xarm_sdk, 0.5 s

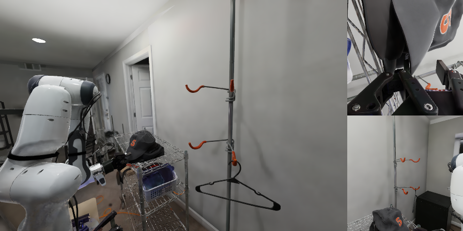R 353 285 56, 99 3 13, -12 -28 95, 45. Camera 135 -519 444, 59 79 -15, 80 -60 -4
arm.set_servo_cartesian([353.1, 285.0, 55.9, 82.3, -15.7, 94.0])
arm.set_gripper_position(433)

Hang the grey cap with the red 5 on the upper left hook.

arm.set_servo_cartesian([352.3, 285.9, 56.6, 82.4, -15.5, 94.1])
arm.set_gripper_position(424)
